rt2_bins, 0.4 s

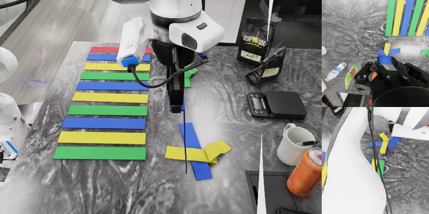R 571 -327 295, 5 -1 -100, 14 99 -1, 49. Camera 472 -766 711, 11 71 -70, 99 -14 1

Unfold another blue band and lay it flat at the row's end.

0 109 131 105 131 137 128 228
